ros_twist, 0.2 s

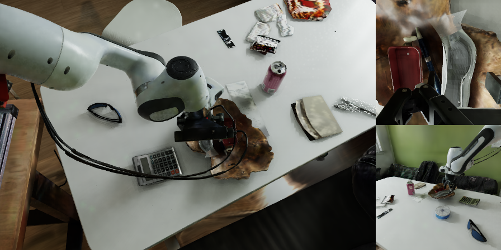R 735 73 75, 20 -2 -98, -98 9 -20, 68. Camera 648 -308 897, 4 45 -89, 100 -8 0

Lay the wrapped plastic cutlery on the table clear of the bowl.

twist: {linear: {x: 0.006, y: 0.001, z: -0.034}, angular: {x: 0.00, y: 0.00, z: 0.00}}
gripper: {position: 0.068}
